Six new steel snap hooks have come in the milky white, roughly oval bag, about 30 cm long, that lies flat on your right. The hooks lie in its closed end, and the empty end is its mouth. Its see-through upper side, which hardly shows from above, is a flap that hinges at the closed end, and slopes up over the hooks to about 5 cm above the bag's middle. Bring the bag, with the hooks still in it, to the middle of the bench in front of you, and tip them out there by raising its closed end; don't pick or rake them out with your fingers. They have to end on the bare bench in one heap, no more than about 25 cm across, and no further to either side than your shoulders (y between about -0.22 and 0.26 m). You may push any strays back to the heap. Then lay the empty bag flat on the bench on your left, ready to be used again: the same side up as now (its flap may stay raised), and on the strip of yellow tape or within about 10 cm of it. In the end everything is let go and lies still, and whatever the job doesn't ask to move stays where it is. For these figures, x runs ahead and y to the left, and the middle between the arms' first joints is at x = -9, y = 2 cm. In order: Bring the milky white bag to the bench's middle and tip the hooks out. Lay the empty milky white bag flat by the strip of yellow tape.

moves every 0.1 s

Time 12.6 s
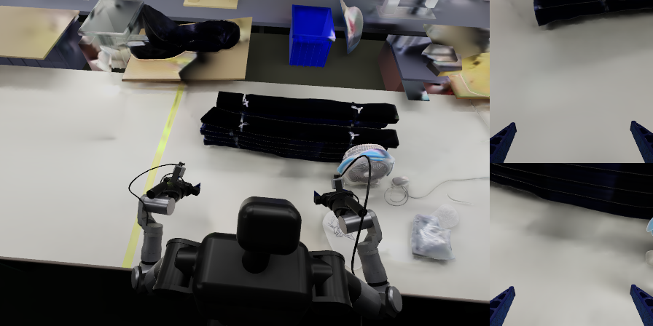C556 R601782400485556581598500518104e620756282 L446786414529559575593500464103e424771304

R502502494499504504500
R504505489498508507500
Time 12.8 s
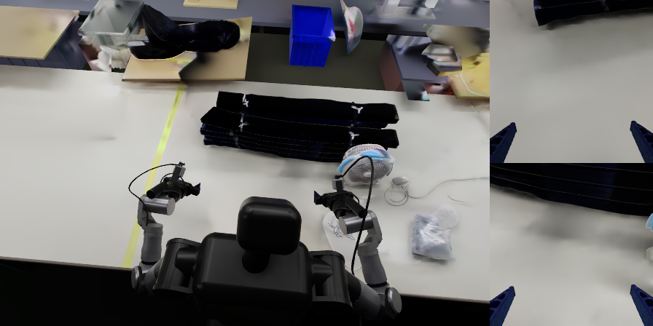C556 R601782399486556581599502516104e619757281 L446786414529559575593500464103e424771304

R508508481497514511492
R509509476497518515492
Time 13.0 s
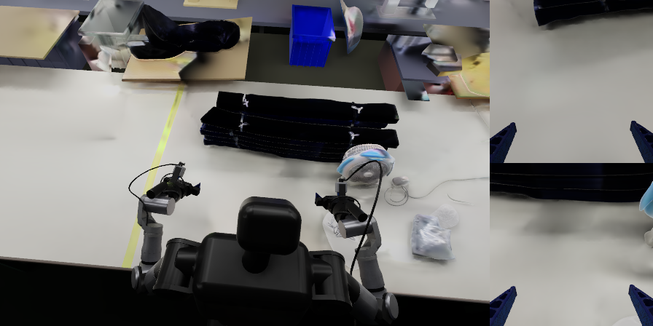C556 R603784395490557582599513502099e615759277 L446786414529559575593500464103e424771304

R510511474497519516490
R510511473497519516494
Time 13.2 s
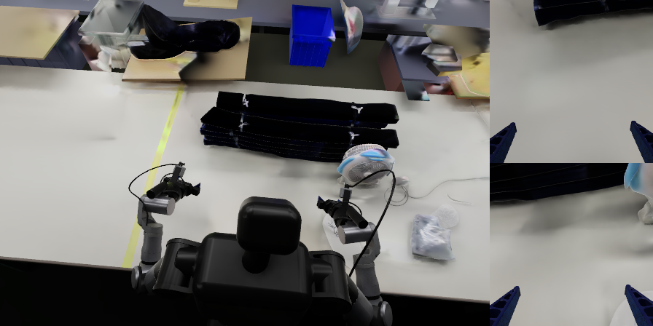C556 R605787389495557582596525488093e610762271 L446786414529559575593500464103e424771304

R511511473497519516492
R511511473496519516494
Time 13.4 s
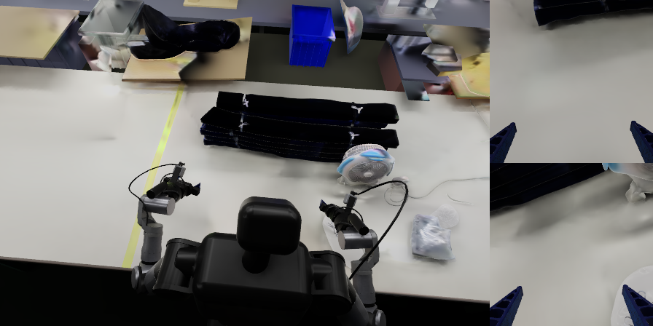C556 R607789384499559581590536475088e605764266 L446786414529559575593500464103e424771304

R511511473496520516492
R511510473497520516494
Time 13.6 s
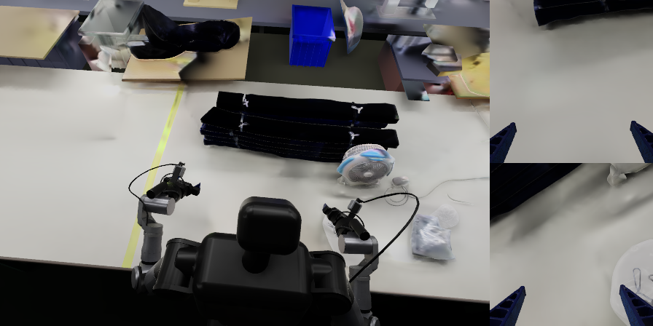C556 R608791380503560580583544464085e601765264 L446786414529559575593500464103e424771304

R510511473497519517492
R511511473496519517494
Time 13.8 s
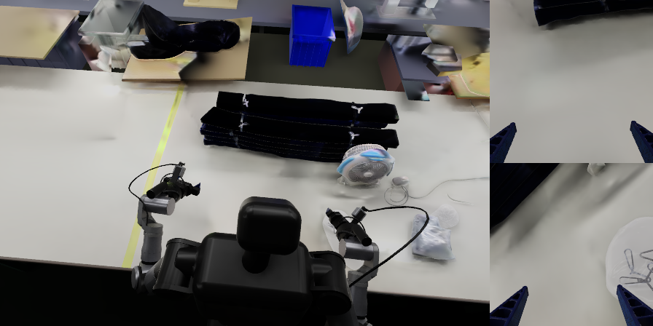C556 R611794373507563578567555450079e594767259 L446786414529559575593500464103e424771304

R511511473496520516491
R510511473496520516494
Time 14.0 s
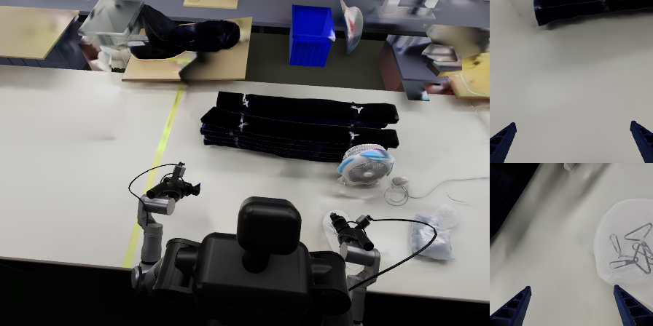C556 R612796367510566575552561440073e590767257 L446786414529559575593500464103e424771304

R510511473496519516492e488494482
R511511473497519516494e493490481
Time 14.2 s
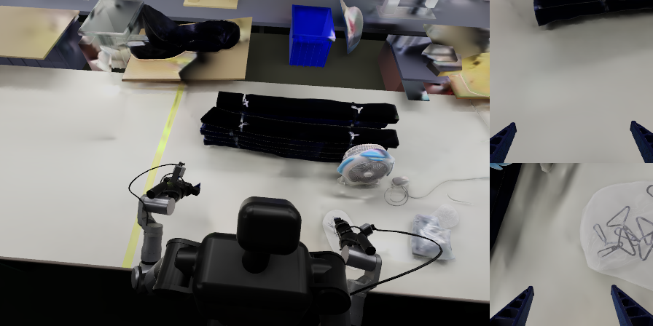C556 R614798362512568572535565432069e587766254 L446786414529559575593500464103e424771304

R511511473496519516491
R511511472496520516494
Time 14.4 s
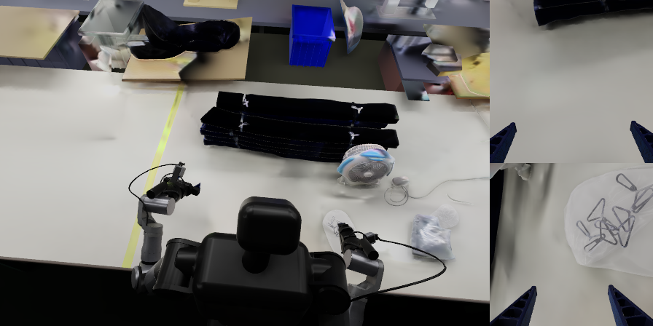C556 R616800356513572569517566427064e585765251 L446786414529559575593500464103e424771304

R511511473496520516492
R511512472496520516494e499486482
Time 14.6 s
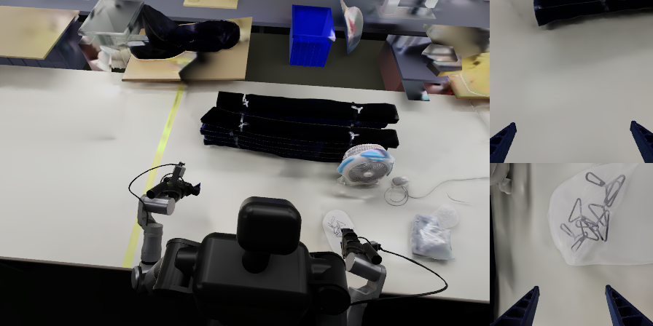C556 R618802351514575565498566425059e583764249 L446786414529559575593500464103e424771304

R510510477497516513494e506483481
R507509480497512510500
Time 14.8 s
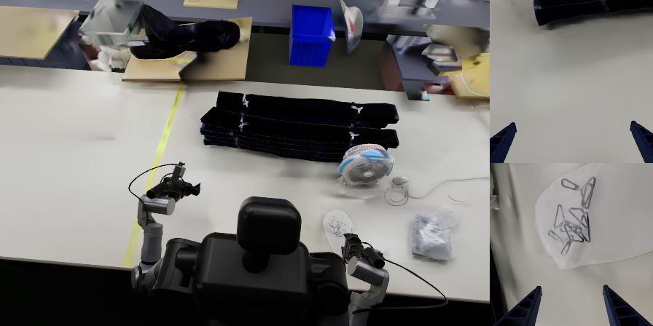C556 R619804347514577563487564424056e583761245 L446786414529559575593500464103e424771304

R504504490499506506500
R502502496e502496497
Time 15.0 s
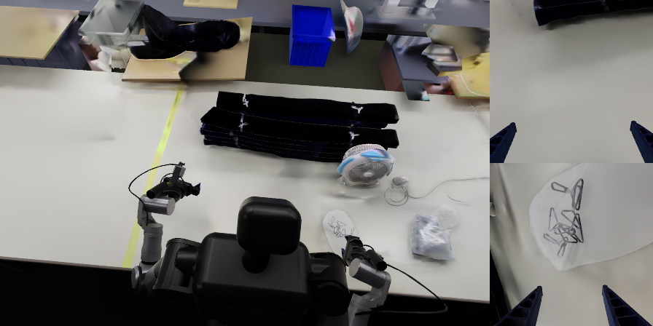C556 R620805345514578562480563425055e583760244 L446786414529559575593500464103e424771304

hold
hold
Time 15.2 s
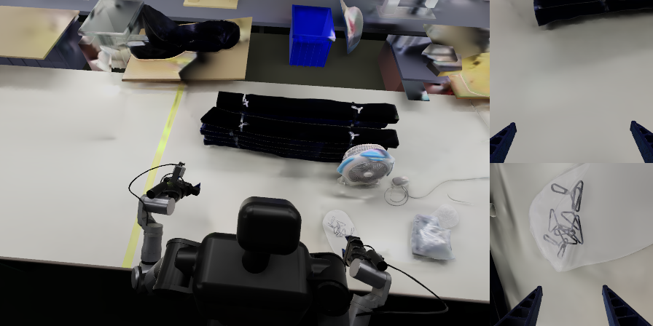C556 R620805345514578562480563425055e583760244 L446786414529559575593500464103e424771304

hold
hold
R504507509499501500500
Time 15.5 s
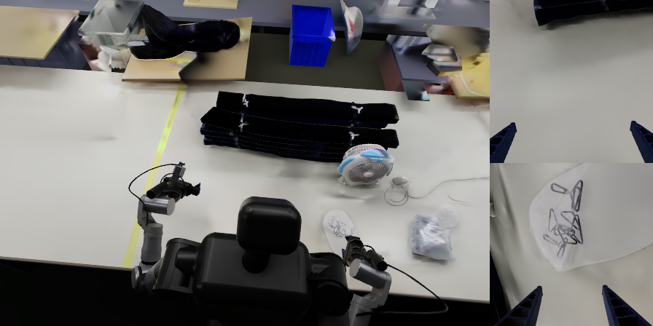C556 R621806345514578561480563425055e584760245 L446786414529559575593500464103e424771304

R508514518500502500500
R510520529500502500500
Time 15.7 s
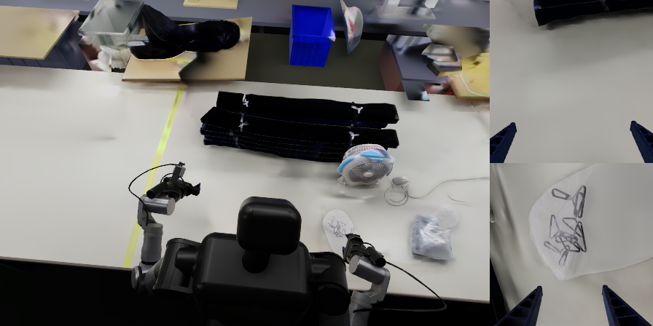C556 R623809349515578561478563425055e586763248 L446786414529559575593500464103e424771304

R513525533500503500500e518512526
R510524531e518508522
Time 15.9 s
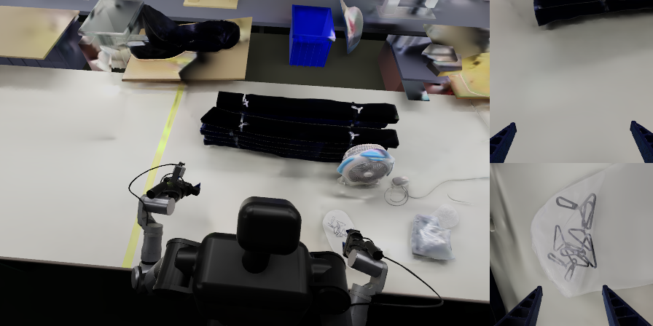C556 R626814356517578561477563426055e589765254 L446786414529559575593500464103e424771304

R507524523500501500500
R505523520
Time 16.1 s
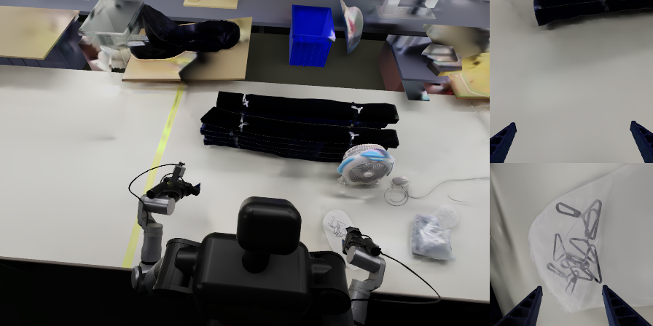C556 R628819360517578560477563426055e591767257 L446786414529559575593500464103e424771304

R503522520
R504507519498500502490
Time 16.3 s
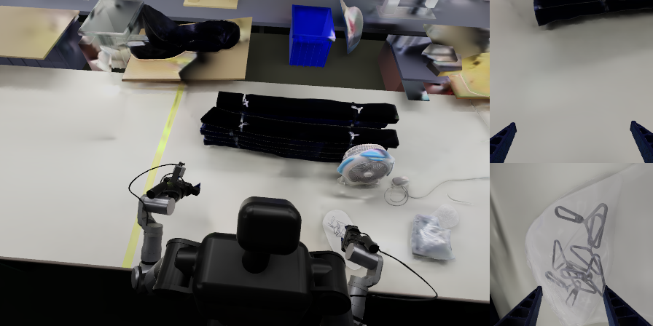C556 R628823363517579560476562425053e593768261 L446786414529559575593500464103e424771304

R506493518496500503490e523499522
R512477521494500503482e535494529
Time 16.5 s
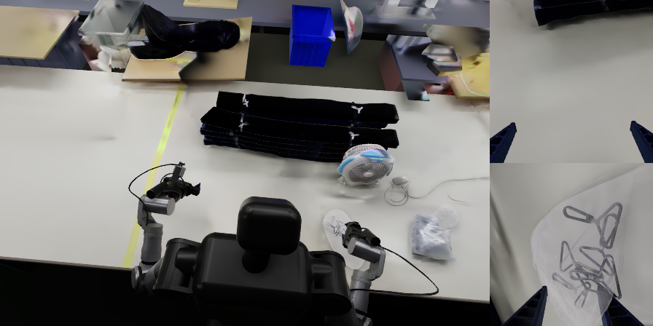C556 R630820367514581557474558423043e598768266 L446786414529559575593500464103e424771304

R514472521492500505487
R519470528492499505479
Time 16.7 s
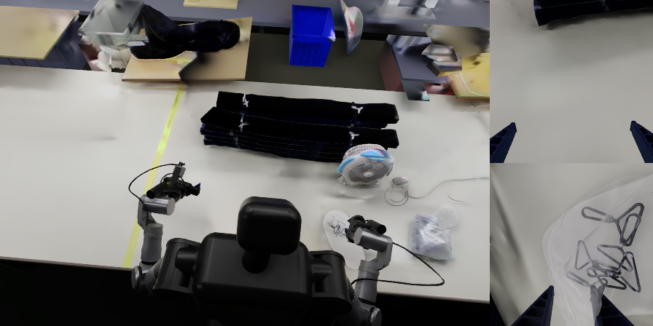C556 R633815371510585551472552419031e607765274 L446786414529559575593500464103e424771304

R522475530490500506485
R523483527491501505479
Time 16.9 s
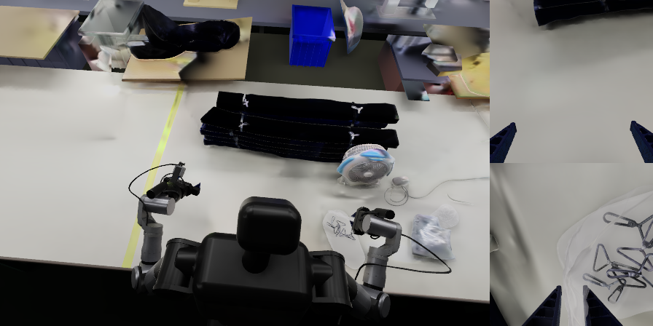C556 R638810377507589545470545416017e614762285 L446786414529559575593500464103e424771304

R522491523492500505486
R512498511495500503486
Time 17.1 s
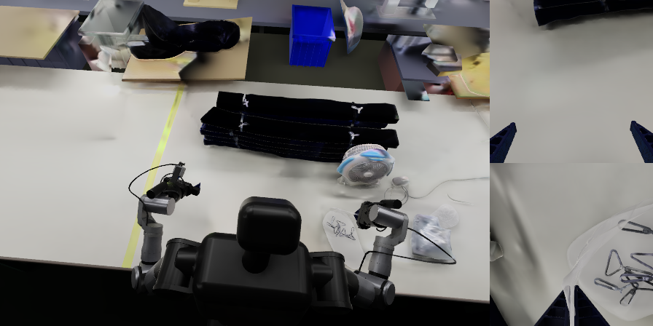C556 R642809380504591541468540414004e618758292 L446786414529559575593500464103e424771304

R504497505499500501494
hold
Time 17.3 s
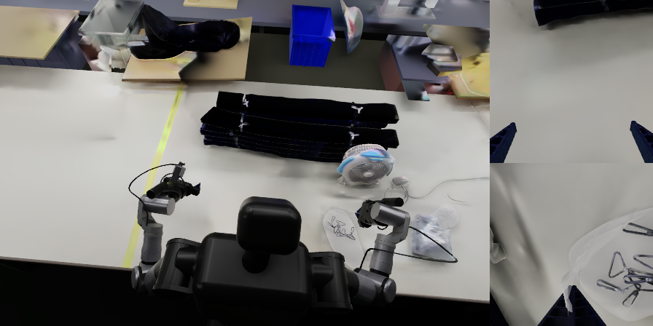C556 R642809381504591541468540414002e619758293 L446786414529559575593500464103e424771304

hold
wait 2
R500497504497500502499
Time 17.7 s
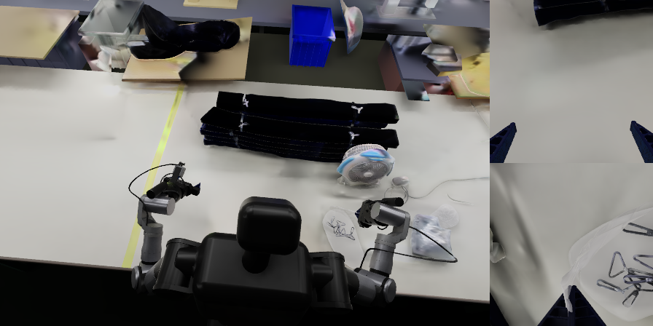C556 R642809381503592540468539413002e619757294 L446786414529559575593500464103e424771304

R501493507493500504499
R499490512491499506499
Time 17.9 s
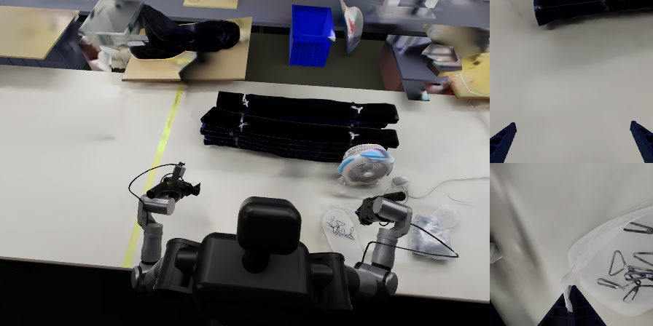C556 R642807383499594535467532411002e621754300 L446786414529559575593500464103e424771304

R497489515490499506499
R481492517493498504499
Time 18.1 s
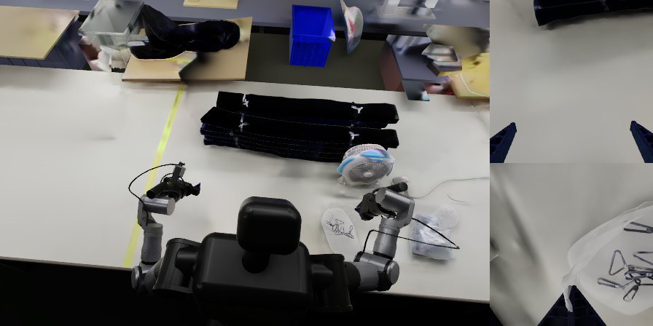C556 R640805386495596528466525409002e622750307 L446786414529559575593500464103e424771304

R466495518498496501499e498494515
R451500518500493500499e495501510
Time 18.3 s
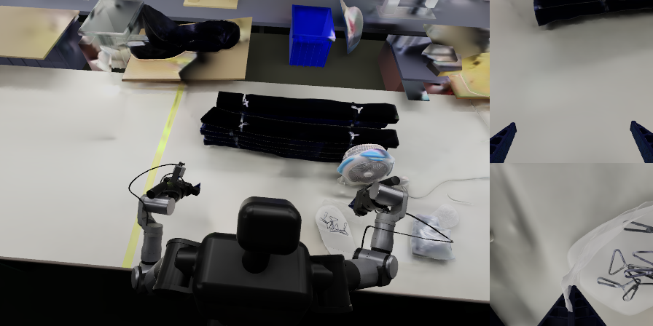C556 R632805389493596527469523408002e621750310 L446786414529559575593500464103e424771304

R447499520500492499499
R441499523500492500499
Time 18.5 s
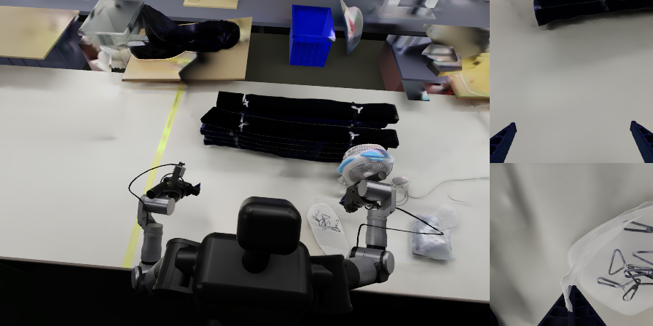C556 R621805394491596526474523406002e619751313 L446786414529559575593500464103e424771304

R441498523500492500499
R441498522501492500499e486500522
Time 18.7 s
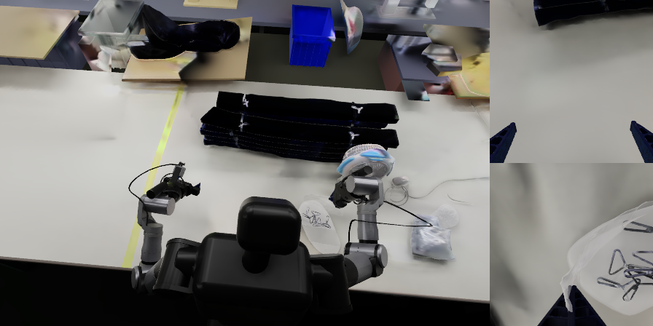C556 R609805399490596526478523405002e616752318 L446786414529559575593500464103e424771304

R441498522501493500499e486498523
R442499521500492499499
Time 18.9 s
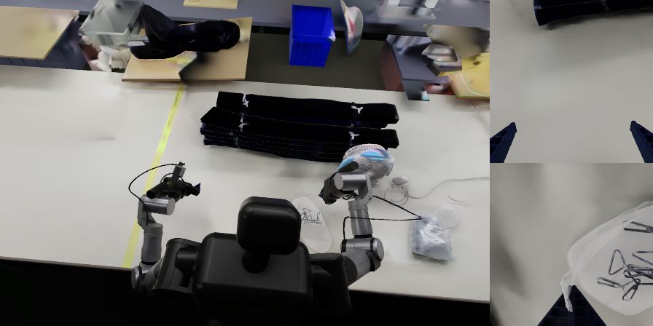C556 R598805404489596525483523404002e613752323 L446786414529559575593500464103e424771304

R440498522501492500499
R441498521501493500499
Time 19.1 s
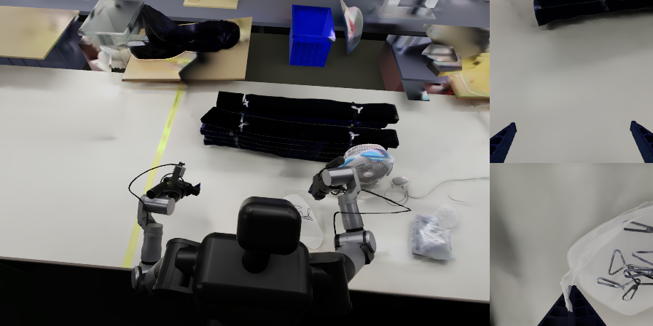C556 R586804408487596525488523404002e608752329 L446786414529559575593500464103e424771304

R441499520502493499499
R440498520503492499499e474495524
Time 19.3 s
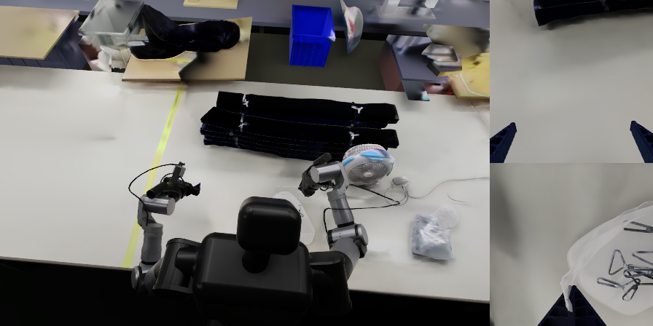C556 R574804413487596526493525403002e602752334 L446786414529559575593500464103e424771304

R440498518503492500499e474494522
R441498517503493499499
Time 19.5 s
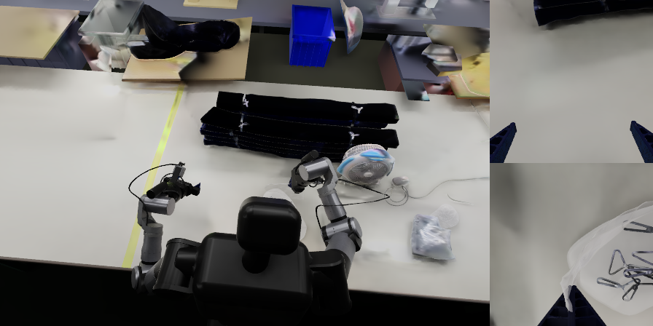C556 R562804417486595527498527404002e597750339 L446786414529559575593500464103e424771304

R440499517503493499499
R440498517504493499499
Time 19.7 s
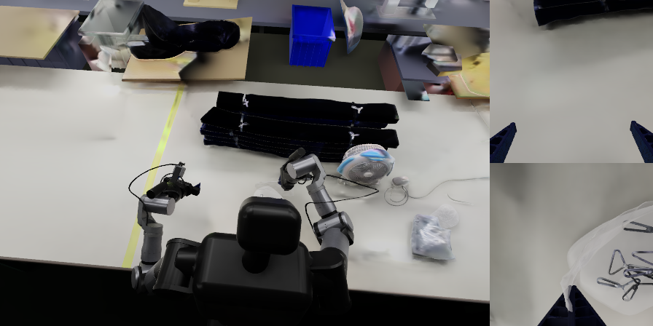C556 R550804421485595528503529404002e589749343 L446786414529559575593500464103e424771304

R443499517504493499499
R449502513505494500499
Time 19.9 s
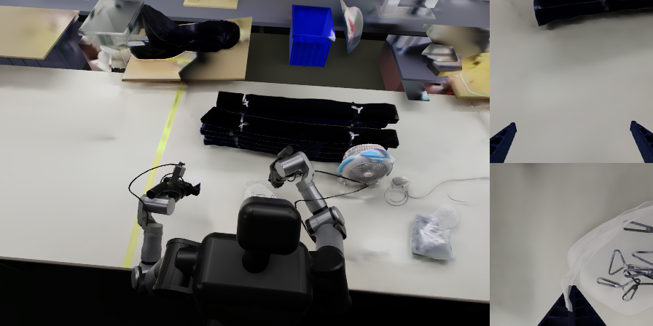C556 R538804424484594530508532406002e582748346 L446786414529559575593500464103e424771304

R457504509507495499499
R470505504506496499499
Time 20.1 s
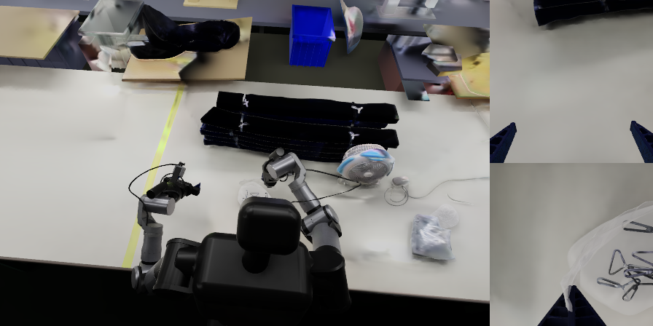C556 R530805426484593534511536407002e578749347 L446786414529559575593500464103e424771304

R476503501506497500499
R490502501504499500499
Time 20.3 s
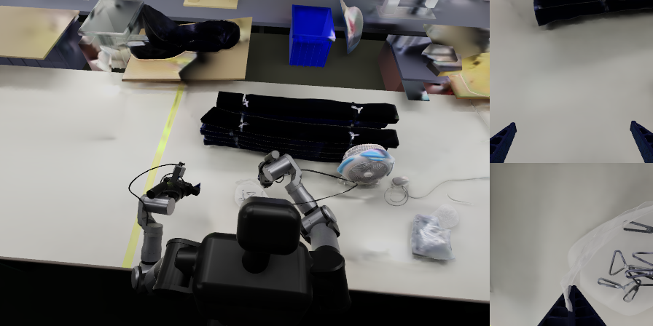C556 R527805427484591537513539409002e577749347 L446786414529559575593500464103e424771304

R495502499e502499501
Re503497502
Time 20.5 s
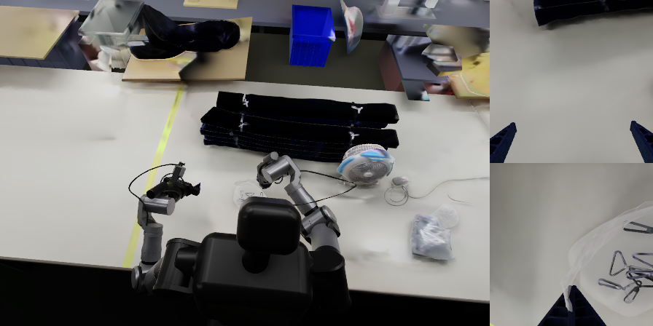C556 R526806426483591537513539409002e577750347 L446786414529559575593500464103e424771304

R501499502
hold
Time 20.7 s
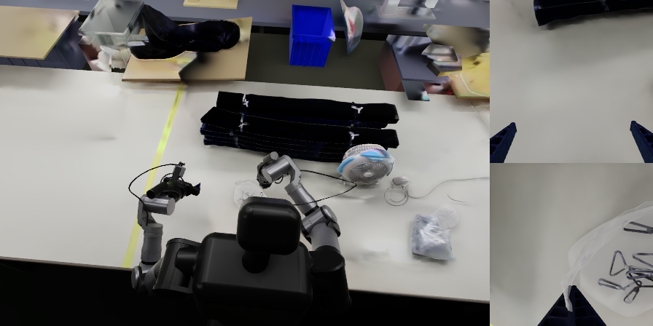C556 R526806426483591537513540409002e577749347 L446786414529559575593500464103e424771304

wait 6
R500497496504500499499 L508497501496496493495
R500493491507500499499 L515494501492493486495
